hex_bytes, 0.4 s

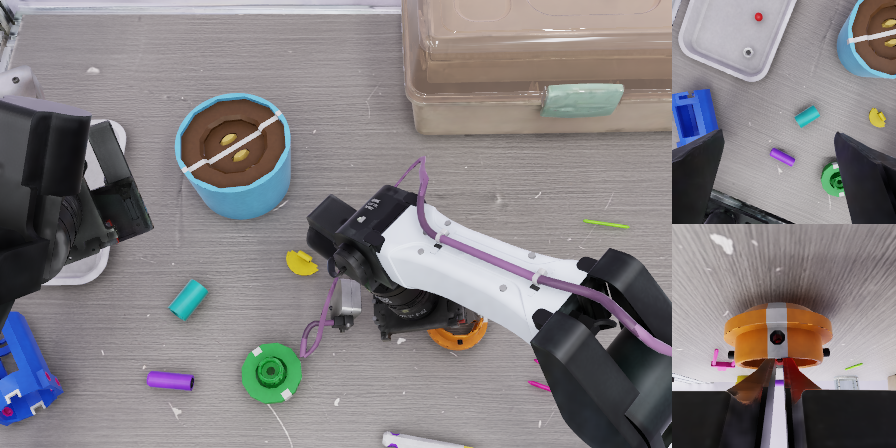R 122 817 263, 34 94 2, -1 -2 100, 8. L -269 598 287, -26 73 63, 93 1 38, 90. Camera 856, -3 90 42, 100 4 0

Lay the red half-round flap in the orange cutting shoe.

8007FF8027F8817803FFF800800800800800800000
